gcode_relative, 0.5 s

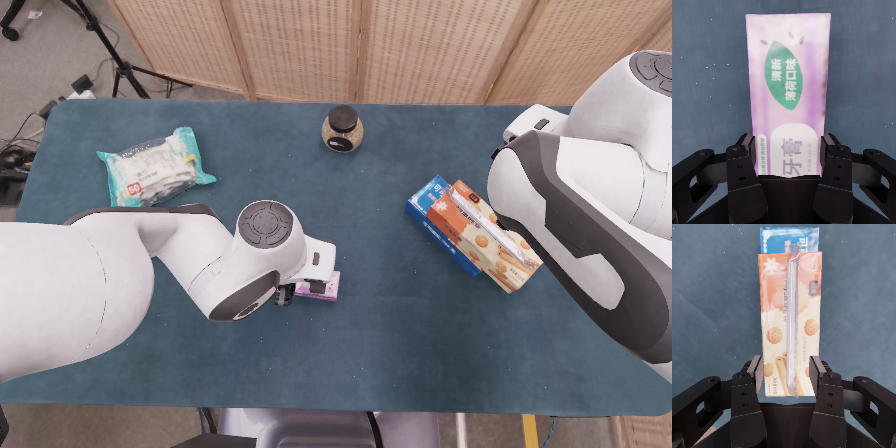R 520 -281 226, -1 0 -100, 73 -68 -1, 42. L 417 97 35, 1 0 -100, -100 5 -1, 48. Camera 241 -5 842, 35 3 -94, 9 -100 0

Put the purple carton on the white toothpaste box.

T1 G91 G1 X-7.3 Y0.5 Z2.6 A0.0 B0.0 C0.0 S42.1
T2 G91 G1 X-0.5 Y2.9 Z36.1 A-0.1 B-0.1 C0.0 S8.3
